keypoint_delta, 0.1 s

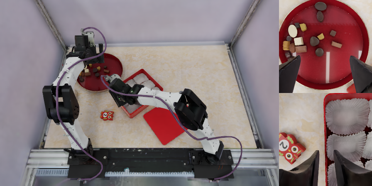R -141 882 448, -45 76 46, 78 8 62, 26. L -283 789 668, 1 68 74, 100 -1 0, 88. Camera 959, -3 87 49, 100 3 0

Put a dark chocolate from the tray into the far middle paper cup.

R524453497493496499501498504 L499511527492496511483496495
